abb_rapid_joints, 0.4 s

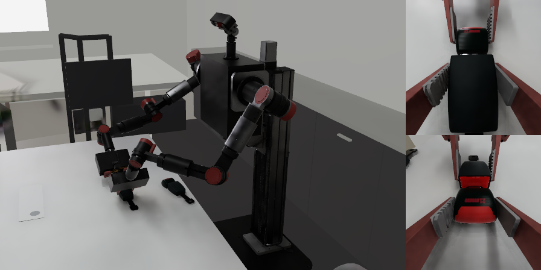R joints 150 -90 -122 -25 84 78 -92, 535 -19 23, -5 82 -57, 100 7 0, 50. L joints -123 -89 133 -74 -56 68 50, 531 46 26, 3 -71 -71, -100 -5 1, 50. Torso joints 491. Base. Camera 830 1665 855, -35 -87 -34, -93 37 0
T_ROB_R: MoveAbsJ [150.2,-89.7,-121.6,-24.9,83.7,78.1,-91.8], vmax, fine, tool0;
T_ROB_R: g_MoveTo 49.8;
T_ROB_L: MoveAbsJ [-123.2,-89.0,132.7,-74.2,-56.4,68.2,50.4], vmax, fine, tool0;
T_ROB_L: g_MoveTo 49.5;
Set_torso [491.1];
Set_base [0.0,0.0,0.0];

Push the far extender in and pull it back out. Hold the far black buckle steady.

T_ROB_R: MoveAbsJ [149.4,-87.5,-121.1,-26.6,83.9,79.9,-92.1], vmax, fine, tool0;
T_ROB_R: g_MoveTo 7.8;
T_ROB_L: MoveAbsJ [-123.1,-89.3,133.1,-74.2,-56.4,68.0,50.7], vmax, fine, tool0;
T_ROB_L: g_MoveTo 7.6;
